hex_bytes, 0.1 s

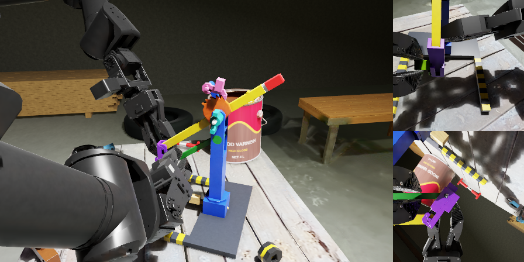R -33 326 573, 13 14 98, -56 -80 19, 10. L -69 349 625, 43 82 -37, -80 53 26, 18. Camera 467, 0 41 91, 100 0 0

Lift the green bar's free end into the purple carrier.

800800800800800800FFF8038058048C280F83CFFF
